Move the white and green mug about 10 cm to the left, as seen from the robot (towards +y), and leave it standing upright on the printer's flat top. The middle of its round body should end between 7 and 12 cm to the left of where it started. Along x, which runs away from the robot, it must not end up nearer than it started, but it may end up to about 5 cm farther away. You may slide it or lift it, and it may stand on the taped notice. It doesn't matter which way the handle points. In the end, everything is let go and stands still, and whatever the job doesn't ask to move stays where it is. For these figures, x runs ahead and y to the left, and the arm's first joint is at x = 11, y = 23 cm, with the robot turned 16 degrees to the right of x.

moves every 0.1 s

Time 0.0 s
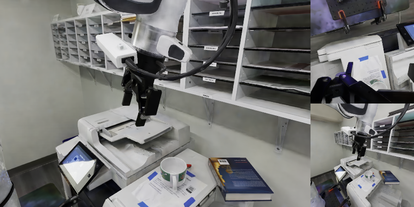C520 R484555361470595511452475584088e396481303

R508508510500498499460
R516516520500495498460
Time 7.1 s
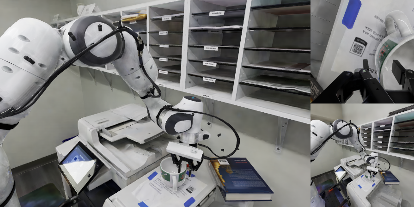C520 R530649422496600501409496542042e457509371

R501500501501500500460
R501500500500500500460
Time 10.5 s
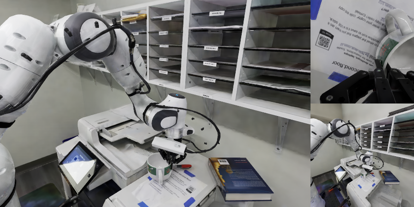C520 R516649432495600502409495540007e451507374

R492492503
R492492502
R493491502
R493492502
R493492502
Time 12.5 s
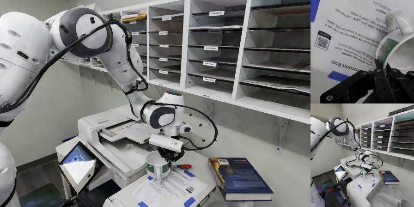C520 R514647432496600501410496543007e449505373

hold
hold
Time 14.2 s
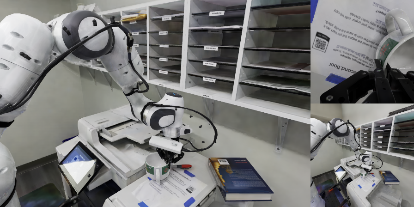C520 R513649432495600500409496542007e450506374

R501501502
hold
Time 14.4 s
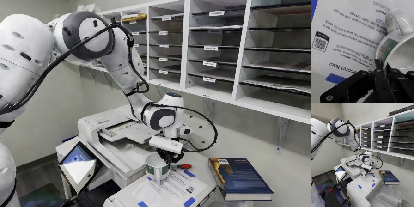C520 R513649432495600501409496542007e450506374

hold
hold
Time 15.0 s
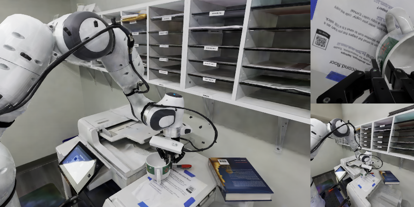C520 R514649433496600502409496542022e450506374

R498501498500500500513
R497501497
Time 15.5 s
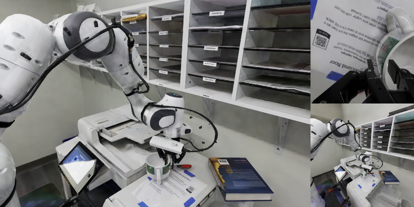C520 R514649433496600502409496542031e450506374

R497501498
R498500499
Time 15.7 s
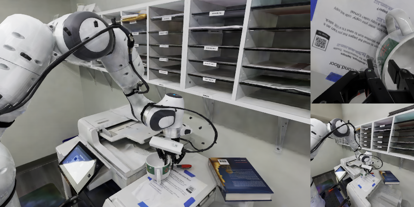C520 R514650432496600502409496542031e450506374

hold
hold
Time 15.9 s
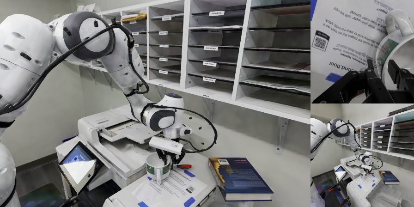C520 R514650432496600502409496542031e450506374

R500486500500500500522
R500473500500500500522
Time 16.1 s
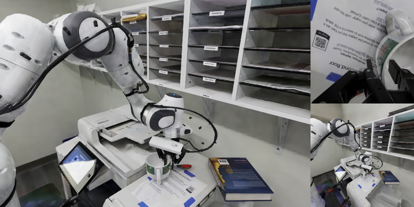C520 R514649433496600502409496542038e450506373

R499460499500500500540
R498451497499500501540
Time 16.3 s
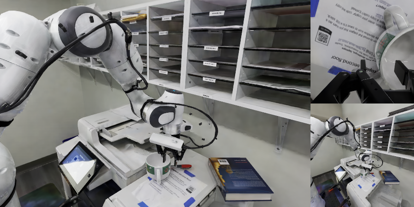C520 R514644434497600504409496542056e449503371

R496444494498500501536
R496440492497500501527
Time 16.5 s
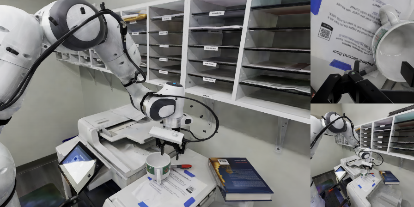C520 R514636435497600505409495541074e446499368

R497456491496500501518
R497474490495501501508
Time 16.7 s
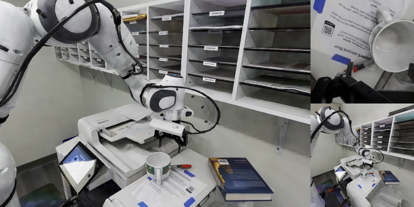C520 R514628435496600506409494540088e444496366

R497490489495501501500
R498501490495502500500
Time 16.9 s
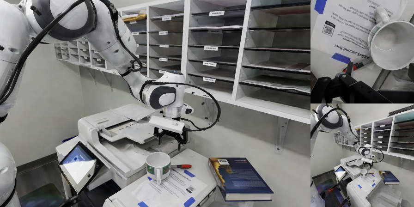C520 R514626435496600506409494540088e443495364

R499503491495502500500
R501502492495502500500
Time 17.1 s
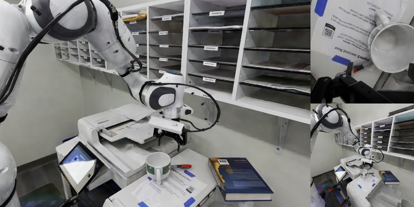C520 R513627433496600505409495541088e443495364

R501500495496501500500
R502500497
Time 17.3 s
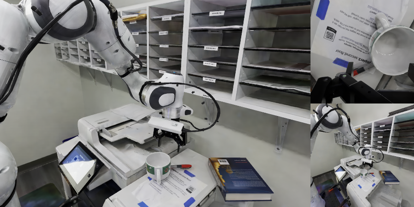C520 R513627432496600503409495541088e443495365

R502499500
R503499501
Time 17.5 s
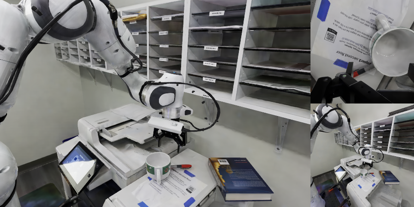C520 R513627432496600502409496542088e443495365

R503499502
R502499503
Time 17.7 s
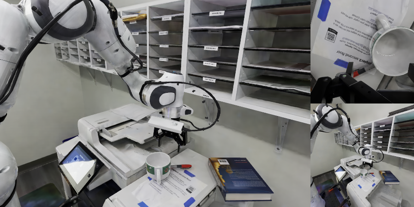C520 R513627432496600502409496542088e443495365

R502500502
R501501502
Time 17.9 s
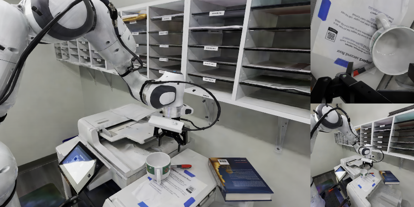C520 R513626432496600502409496542088e443495365

R501502501
R500503501
R500503501
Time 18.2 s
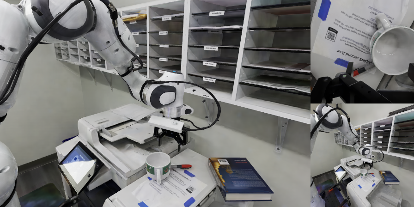C520 R513626432496600502409496542088e443495365

R500502501
hold
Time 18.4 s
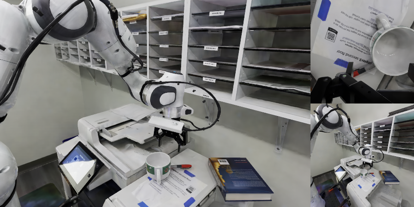C520 R513627432496600501409496542088e443495365

hold
hold
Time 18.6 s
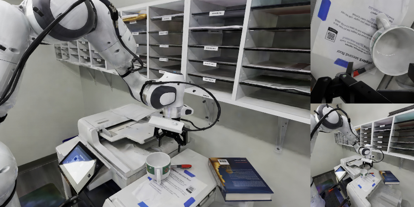C520 R514627432496600501409496542088e443495365

hold
hold
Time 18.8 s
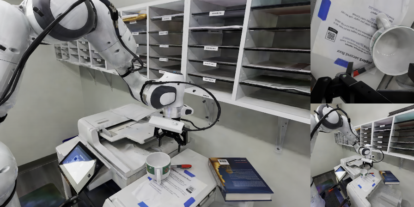C520 R514627432496600501409496542088e443495365

hold
hold
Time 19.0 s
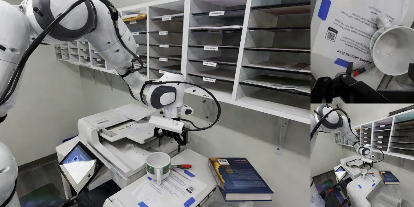C520 R514627432496600501409496542088e443495365

hold
hold
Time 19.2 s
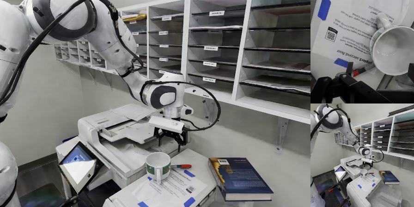C520 R514627432496600501409496542088e443495365

hold
hold
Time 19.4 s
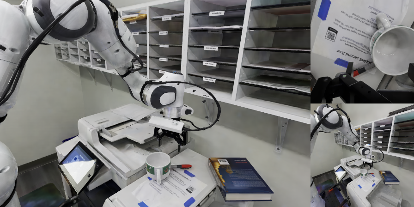C520 R514627432496600501409496542088e443495365

hold
hold
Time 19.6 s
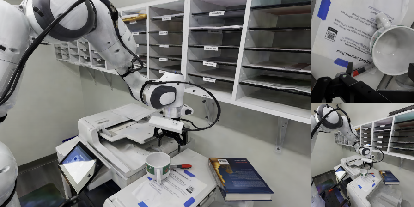C520 R513627433496600501409496542088e443495365

done
